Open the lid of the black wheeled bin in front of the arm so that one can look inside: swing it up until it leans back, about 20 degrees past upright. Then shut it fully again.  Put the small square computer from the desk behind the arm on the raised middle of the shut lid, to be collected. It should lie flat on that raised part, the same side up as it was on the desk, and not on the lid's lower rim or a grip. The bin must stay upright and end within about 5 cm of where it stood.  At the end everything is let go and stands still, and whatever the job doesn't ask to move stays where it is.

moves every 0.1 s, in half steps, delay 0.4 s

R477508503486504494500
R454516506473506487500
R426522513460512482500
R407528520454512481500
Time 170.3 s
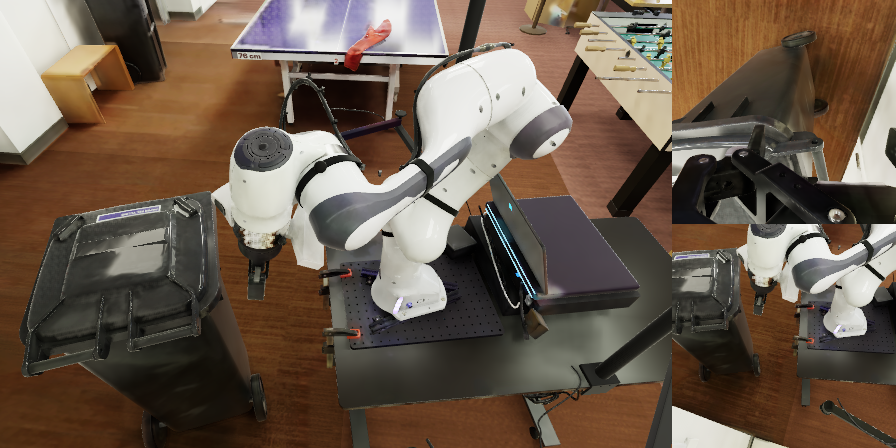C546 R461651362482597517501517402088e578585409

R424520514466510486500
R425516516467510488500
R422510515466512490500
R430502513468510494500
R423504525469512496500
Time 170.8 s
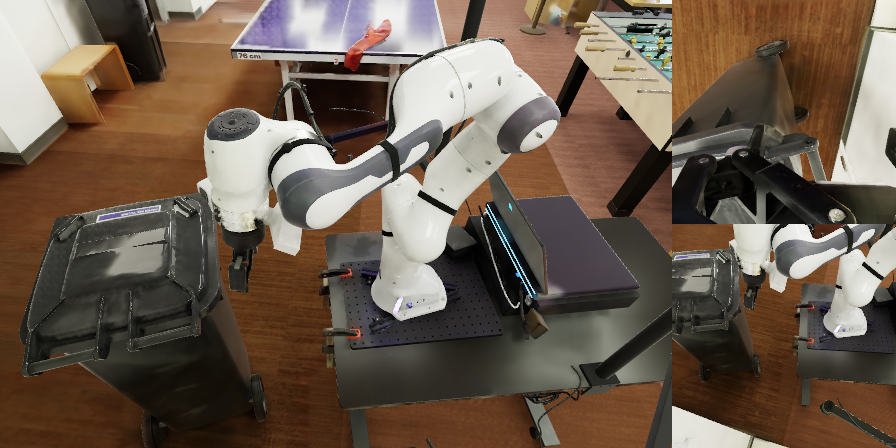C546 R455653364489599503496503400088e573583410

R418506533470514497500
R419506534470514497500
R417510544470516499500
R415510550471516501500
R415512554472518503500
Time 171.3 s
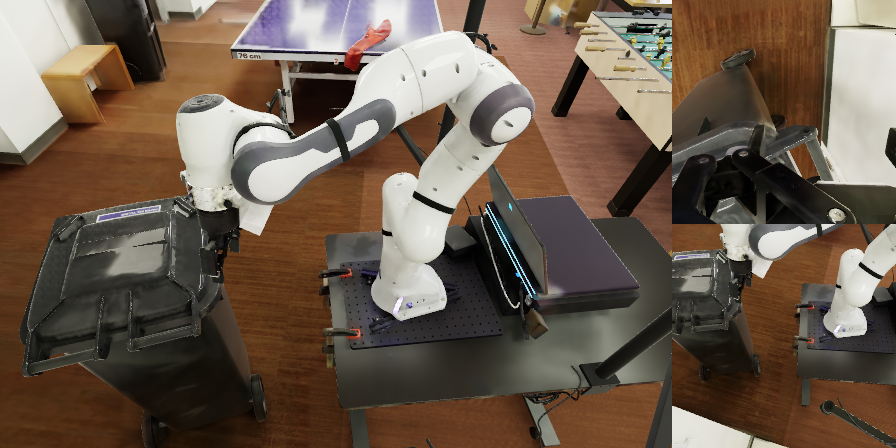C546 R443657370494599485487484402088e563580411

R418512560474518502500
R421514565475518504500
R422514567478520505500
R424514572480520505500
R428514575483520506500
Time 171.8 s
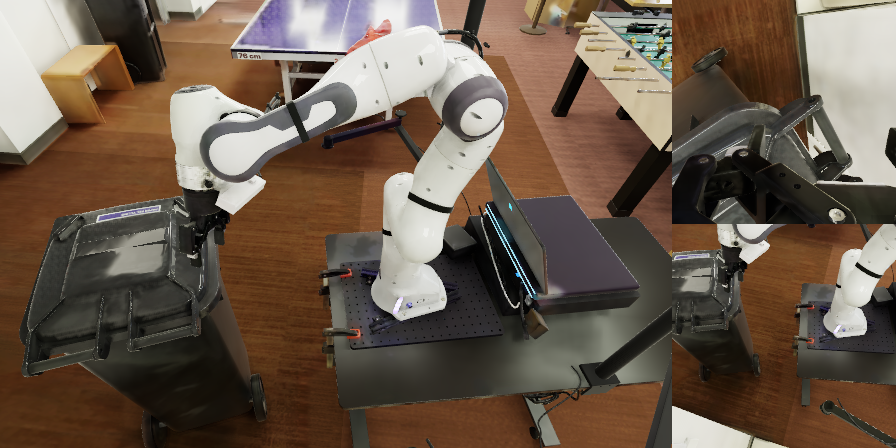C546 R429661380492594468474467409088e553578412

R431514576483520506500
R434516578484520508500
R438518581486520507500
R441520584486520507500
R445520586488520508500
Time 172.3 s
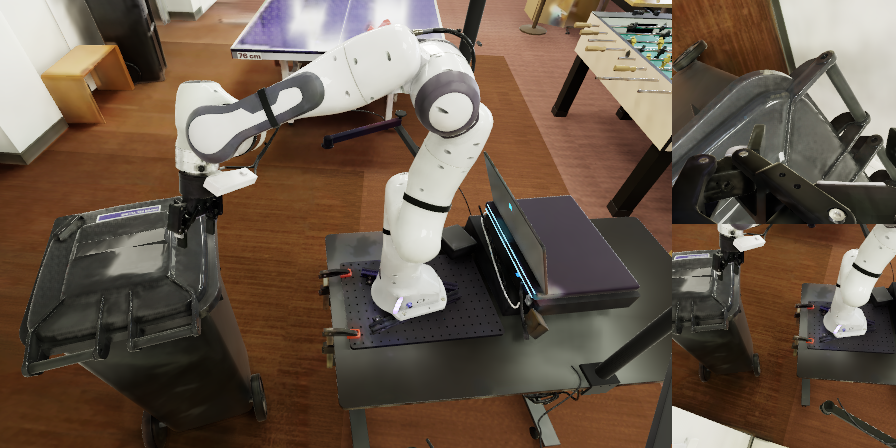C546 R418665394485589458462455419088e544578413

R446520588490520507500
R449520589491520509500
R454520591493520508500
R457522591493520508500
R459522595495520507500
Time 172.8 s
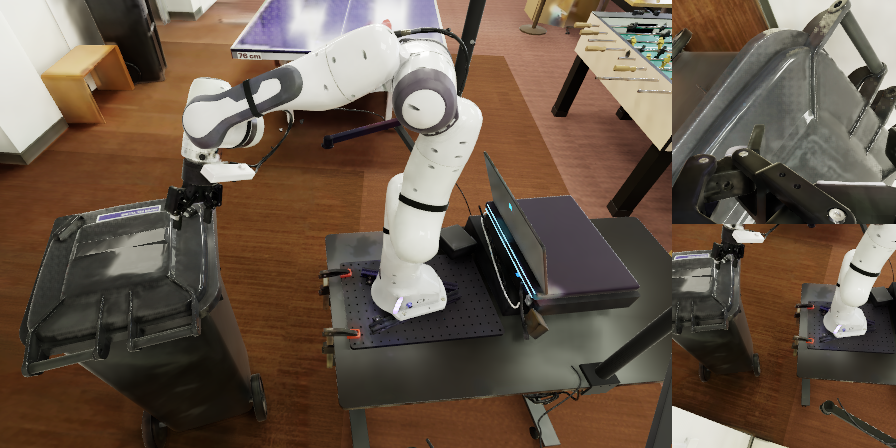C546 R410670410476585453453448429088e538578415

R463524595495520507500
R467524598496520509500
R469524599497520508500
R472524599497520508500
R476524599499520507500
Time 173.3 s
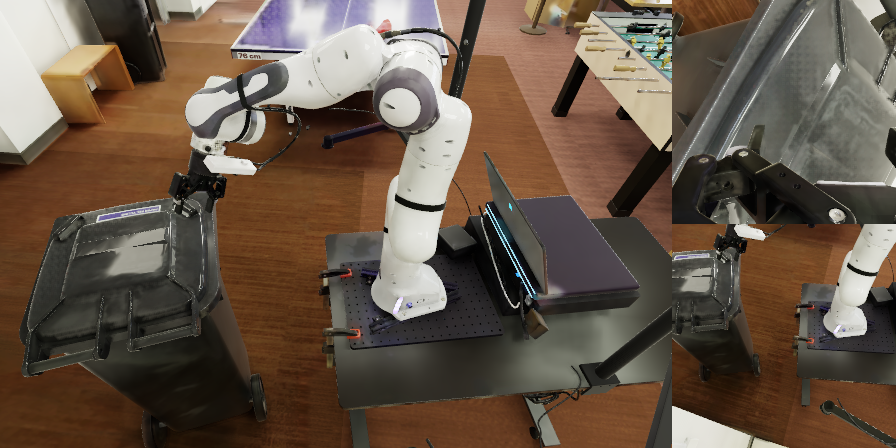C546 R405675426467582454445443438088e532579418

R478524599499520507500
R482526601501520506500
R484526602502520508500
R486524597502518508500
R488518573503514505500
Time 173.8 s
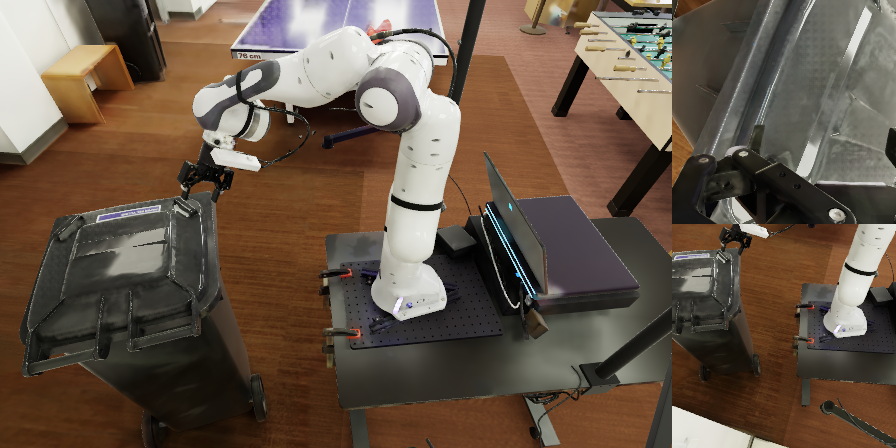C546 R403680444459580457439441447088e526580420

R490514564503512505500
R488510556503510505500
R488508551503510505500
R490506547503508505500
R490506543503508505500
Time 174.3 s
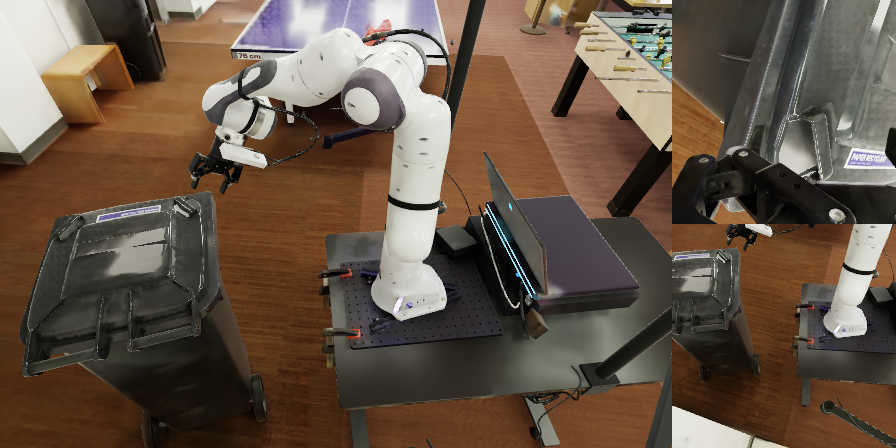C546 R403685460452580463434440455088e522581423

R489504537502506504500
R490502534502504504500
R489502532502504504500
R489502532503504505500
R489502532503504505500
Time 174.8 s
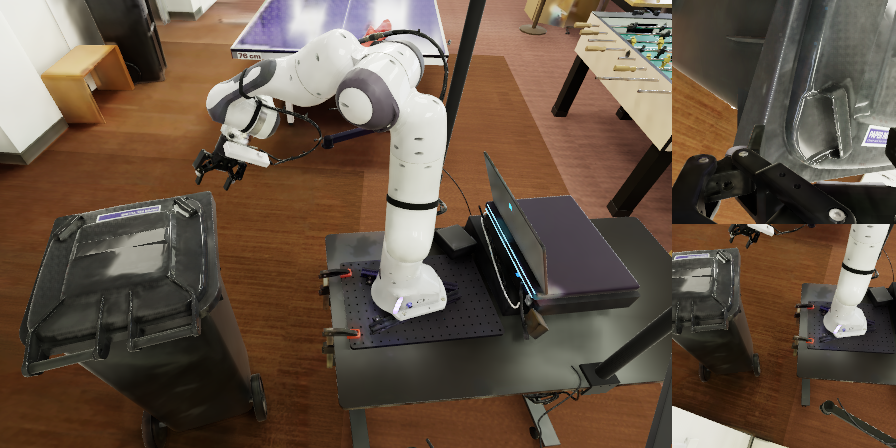C546 R404688467450579466433439458088e520582424

R489500526
R488498520
R488496515
R487496513
R487496513
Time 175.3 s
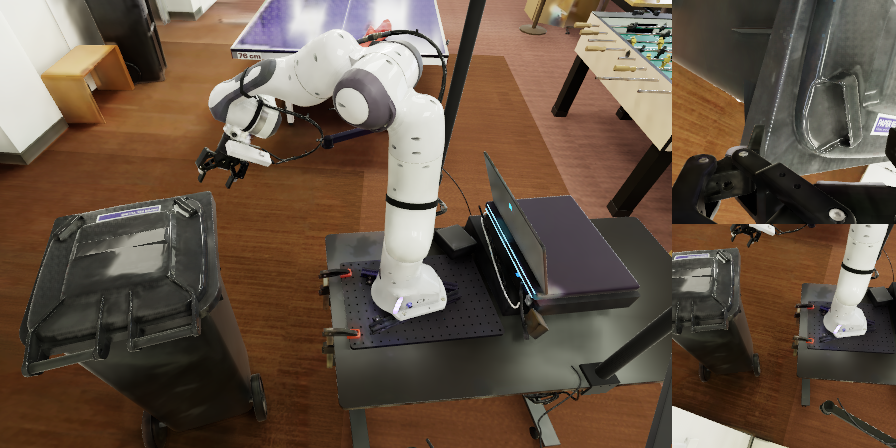C546 R404689470449579467432439460088e519582425

R490498512
R493500508
R496500504
hold
hold
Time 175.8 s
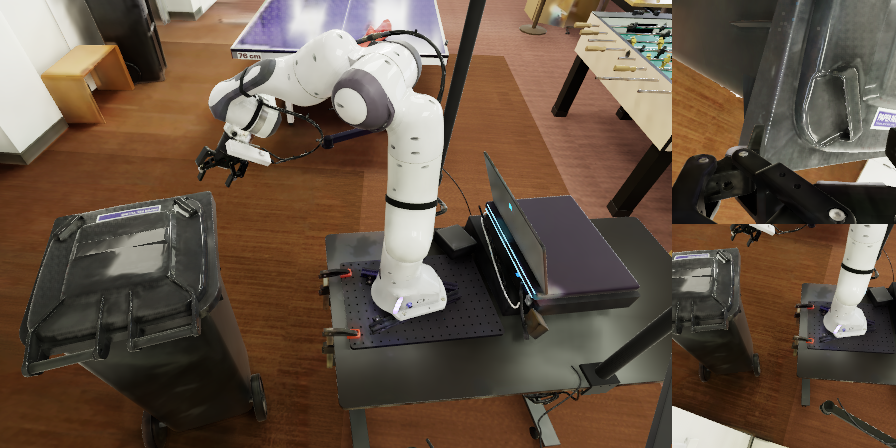C546 R403688472447579468432438460088e519583425

hold
hold
hold
hold
hold
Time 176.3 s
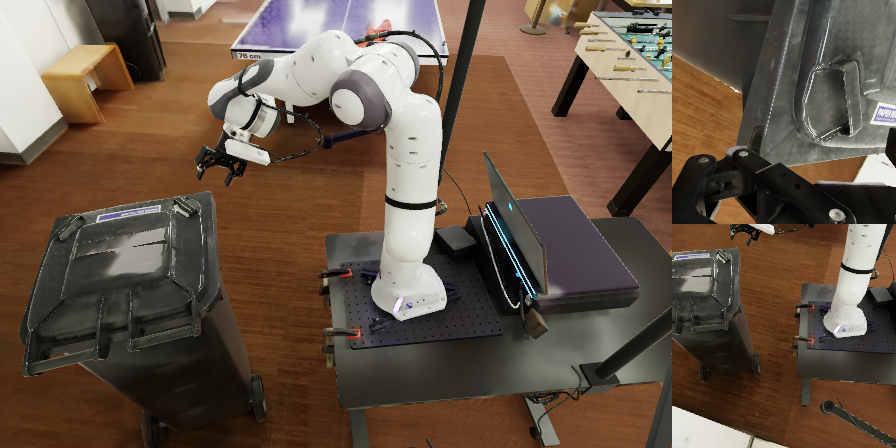C546 R403688473447579468433438459088e517583425

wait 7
R496530497
R490558498
R487586500501502497500
R484604495
R479608490
R474598489
R471586492
R475556499
R477538503
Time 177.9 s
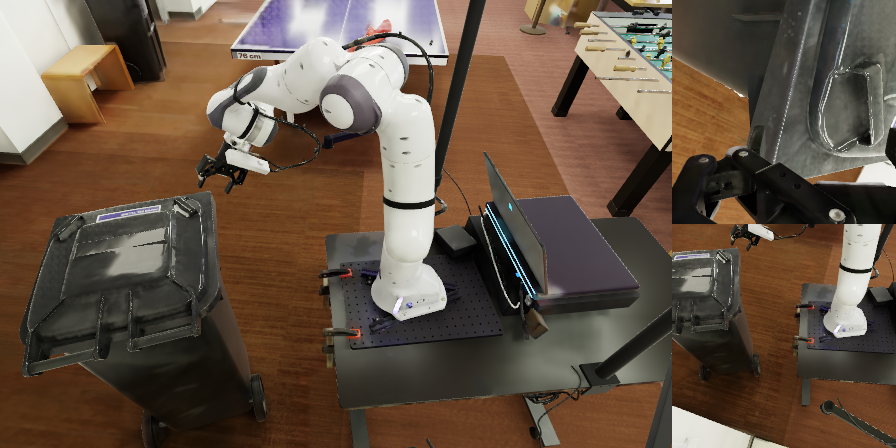C546 R401698472447578468432438461088e512585426

R479524504
R476514501
R471508497
R468506489
R467506488
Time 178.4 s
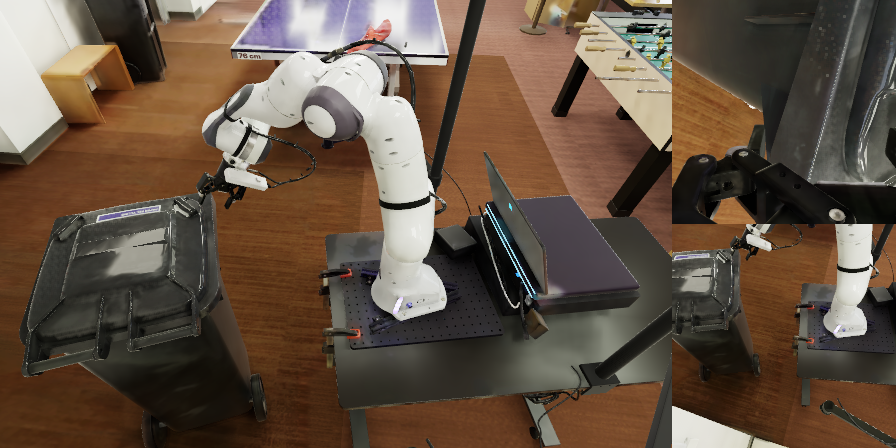C546 R399711470448579468431439460088e504590427

R469506487
R478508491
R480508492
R482506491
R479506490
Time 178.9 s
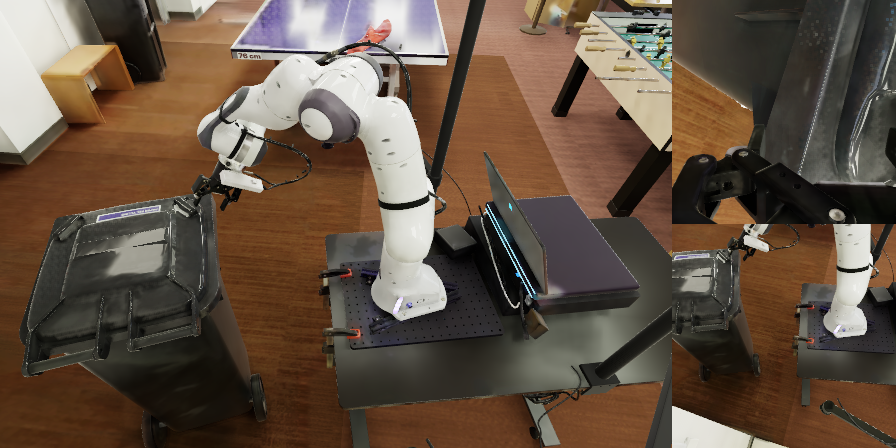C546 R395711468447579468432439459088e502591427

R477504485
R477504485
R478502484
R478502484
R478502484
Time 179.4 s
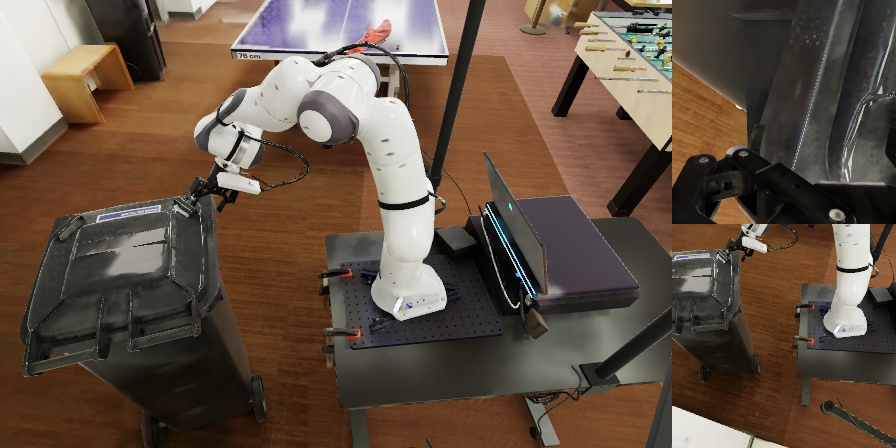C546 R393712467447579469433439458088e501591427

R478502484
R478502484
R478500484
R480500483
R480498483
R480498483
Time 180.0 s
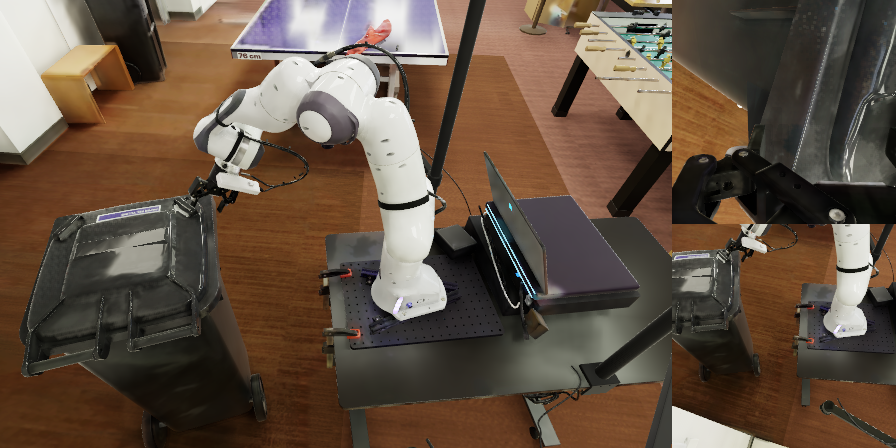C546 R393712467447580470432439459088e501592426

R473494473
R467488465499500503500
R466474464504500503500
R468460463504500504500
R469442462505498509500
R470424459505498513500
R469398453508496521500
R468374449509494527500
